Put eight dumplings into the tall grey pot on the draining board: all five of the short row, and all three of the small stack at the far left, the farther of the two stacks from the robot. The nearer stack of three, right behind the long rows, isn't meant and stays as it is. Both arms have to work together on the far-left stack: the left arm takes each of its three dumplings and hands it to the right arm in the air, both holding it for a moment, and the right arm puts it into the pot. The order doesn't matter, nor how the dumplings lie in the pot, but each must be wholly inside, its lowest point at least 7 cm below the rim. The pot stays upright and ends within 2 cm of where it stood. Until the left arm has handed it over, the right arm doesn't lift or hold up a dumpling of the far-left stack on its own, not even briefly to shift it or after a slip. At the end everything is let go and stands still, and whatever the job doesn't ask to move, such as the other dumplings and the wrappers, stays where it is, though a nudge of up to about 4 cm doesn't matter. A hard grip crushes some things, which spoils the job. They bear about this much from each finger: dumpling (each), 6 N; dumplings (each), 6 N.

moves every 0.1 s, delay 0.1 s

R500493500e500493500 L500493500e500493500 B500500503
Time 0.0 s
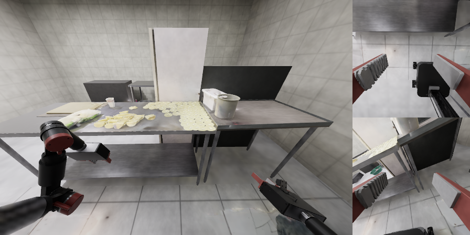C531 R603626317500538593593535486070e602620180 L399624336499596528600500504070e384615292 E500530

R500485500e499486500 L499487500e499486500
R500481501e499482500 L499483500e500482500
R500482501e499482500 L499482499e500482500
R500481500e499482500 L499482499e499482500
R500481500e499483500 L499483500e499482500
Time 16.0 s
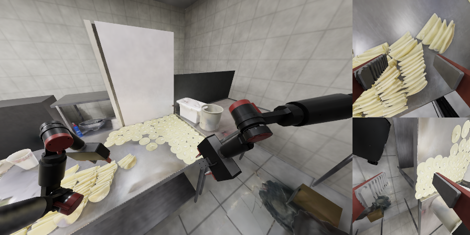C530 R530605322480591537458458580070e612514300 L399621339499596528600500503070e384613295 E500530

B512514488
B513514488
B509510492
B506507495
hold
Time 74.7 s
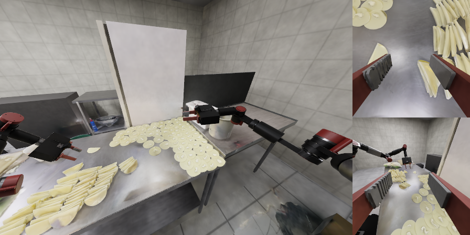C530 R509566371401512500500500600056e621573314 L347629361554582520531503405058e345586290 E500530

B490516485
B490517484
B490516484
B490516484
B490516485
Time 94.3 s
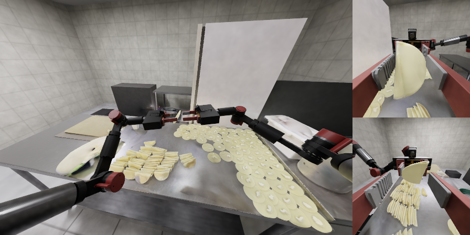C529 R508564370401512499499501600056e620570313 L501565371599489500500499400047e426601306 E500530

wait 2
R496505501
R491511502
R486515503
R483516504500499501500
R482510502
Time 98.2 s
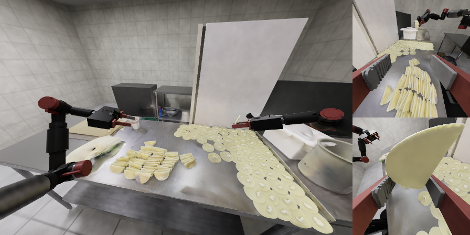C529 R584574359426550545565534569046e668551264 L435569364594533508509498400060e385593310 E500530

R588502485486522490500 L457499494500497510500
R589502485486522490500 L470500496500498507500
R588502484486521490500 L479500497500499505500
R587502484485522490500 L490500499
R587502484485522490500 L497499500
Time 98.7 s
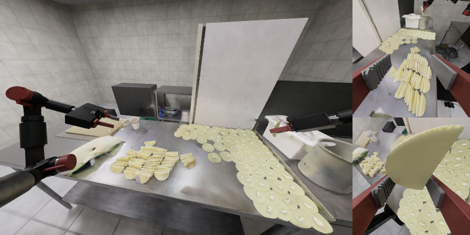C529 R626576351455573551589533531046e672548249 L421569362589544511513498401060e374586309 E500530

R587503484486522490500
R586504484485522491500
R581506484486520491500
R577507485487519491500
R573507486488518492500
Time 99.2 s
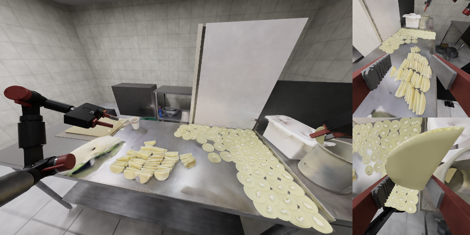C529 R673579343489591540597518485046e671545253 L421569362589544511513499401060e374586309 E500530

R569507488488516493500
R557507490490513495500 Le494499497
R545506492493511496500 Le493499497
R530504495495508497500
R519502497496505497500
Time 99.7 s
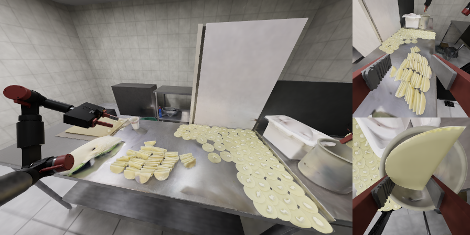C529 R704583336507597523591503458046e667540263 L421568362589544511512499401060e372586309 E500530

R509500499
R502500500
hold
hold
hold
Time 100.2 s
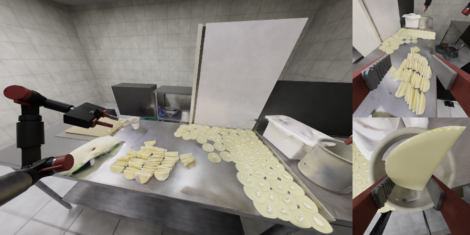C529 R708583336510597521590500456046e666539266 L421568362589544510512499401060e372586309 E500530

R501509500500500501500
R502518500499500501500
R503533499496500502500
R504546500495500502500
R503543501497500502500
R503539501498500501500
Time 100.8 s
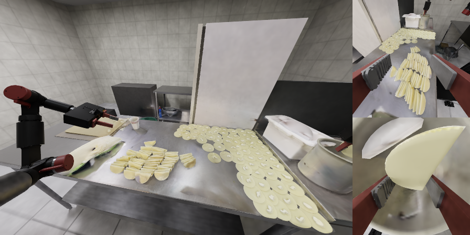C529 R709601337507598516590501456046e666544267 L421568362589544510512499401060e372586309 E500530

R503536502
R502536502498500501500
R501538502
R501540502
R501540502
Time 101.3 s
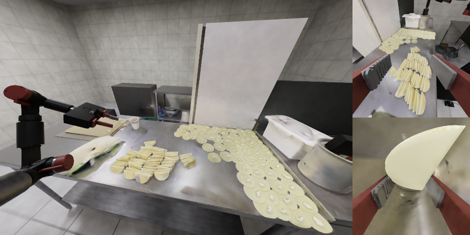C529 R710621339506599515590501456046e667550269 L421568362589544510512499401060e372586309 E500530

R501539501
R500530500
R500518500
R501508500
R500502500
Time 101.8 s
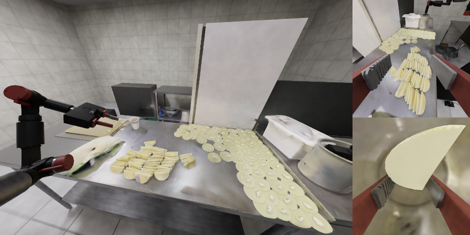C529 R710634338506599514590501456046e667555269 L421568362589544510512499401060e372586309 E500530

hold
hold
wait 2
R500500500499500500509
R500500500499500500509
hold
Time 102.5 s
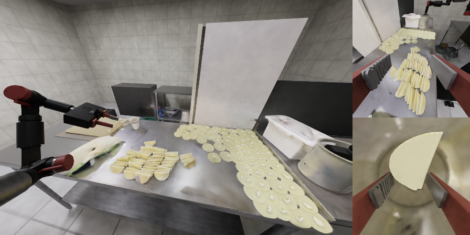C529 R710634339506599513590501456053e667556270 L421568362589544510512499401060e372586309 E500530

hold
hold
hold
R500490499
R500480498
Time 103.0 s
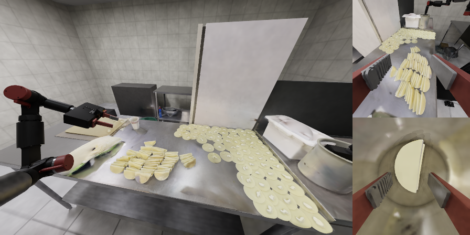C529 R710634339506599513590501456055e667555270 L421568362589544510512499401060e372586309 E500530

R499460497501500500500
R499445496
R499434497503500499500
R499431497503500498500
R488432498504497497494
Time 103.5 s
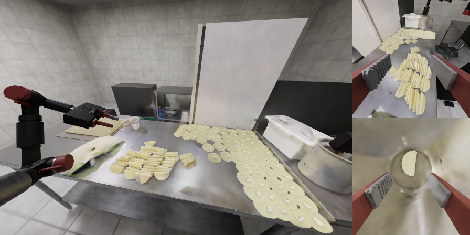C529 R710608337507599515590500456055e667547266 L421568362589544510512499401060e372586309 E500530

R477436500506494497494
R450463503505481495500
R426487505503471493500
R418501504501469493500
R417504505501469493500
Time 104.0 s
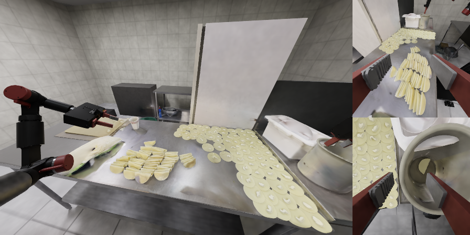C529 R680587339509596526599493493050e669544257 L421568362589544510512499401060e372586309 E500530

R416507506501469493500
R417510506502469494500
R416514507502468493500
R417517506501468493500
R416519507501468493500
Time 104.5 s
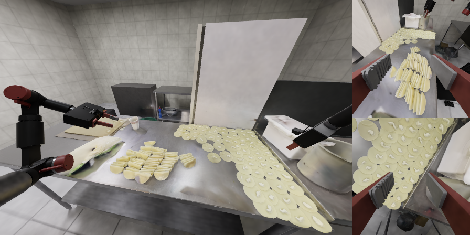C529 R635593342504594533585480548050e667543262 L421568362589544510512499401060e372586309 E500530

R416519507502469493500
R416519507502469493500e478488544
R416520506502469493500e471488549
R417519506502469493500
R415520506501468493500
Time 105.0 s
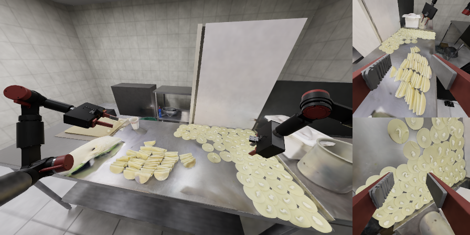C529 R594602345496593536547470583050e657540282 L421568362589544510512499401060e372586309 E500530

R415520506501469493500
R415519507502469493500
R417519506502469493500
R415520505502469493500
R424520505501472494500
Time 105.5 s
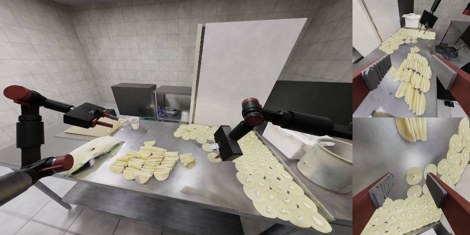C529 R545614349487593534482464592050e626542309 L421568362589544511512499401060e372586308 E500530

R431521505501474495500
R453528502501483496500e459512513
R473535499500492498500e474514507
R489528501500497499500
R496519500
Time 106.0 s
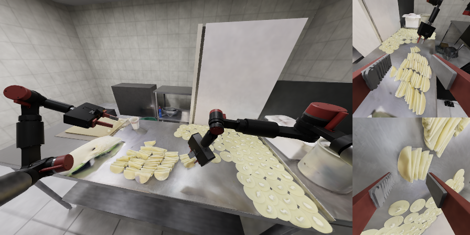C529 R524627350484594530456465583050e606548317 L421568362589544511512499401060e372586309 E500530

R499508500
R499502500
hold
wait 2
R499506502503499502500
R498513504507498504500
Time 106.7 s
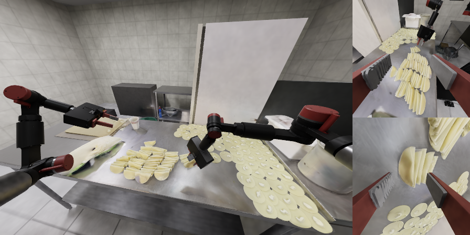C529 R522631351482593533456463582050e606552318 L421568362589544511512499401060e372586309 E500530

R498518504509498505500
R497520504509498505500
R499516502505499503500
R500511500
R501509500
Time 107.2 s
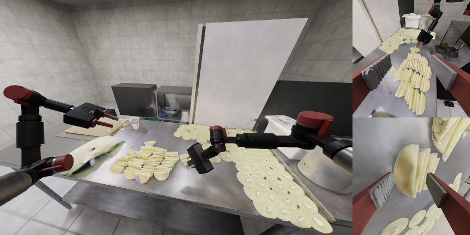C529 R522639353476588542457452576050e609556317 L421568362589544511512499401060e372586309 E500530

R501508499
R500504499
hold
hold
hold
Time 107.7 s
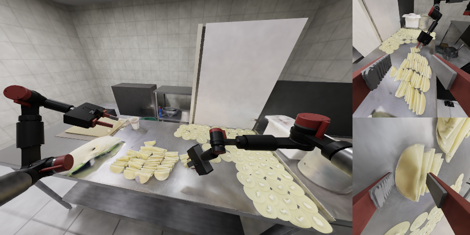C529 R522642352476587542457451576050e609558317 L421568362589544511512499401060e372586309 E500530

R500501500
R500502501
R500502500
R500502500
hold
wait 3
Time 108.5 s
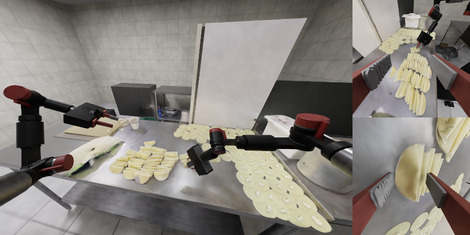C529 R522642352475587542457451576050e609558318 L421568362589544511512499401060e372586309 E500530

R501500499496499497500
R501498499491499494500
R502499497492500495500
R502500494496501498500
R505502490493500496500
R507504489488500493500
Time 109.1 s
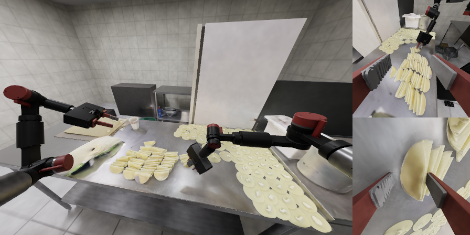C529 R524643350483594530453466581049e605557318 L421568362589544511512499401060e372586309 E500530

R507504488487501492500
R506504487487500493500
R505503489489500494500
R504503491490500494500
R503503493493500496500
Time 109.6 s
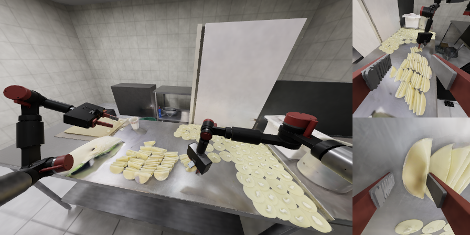C529 R527644345495599510450489586049e599558319 L421568362589544511512499401060e372586309 E500530

R502503494496500498500
R504502493
R505501491499500499500
R506501489
R506501489
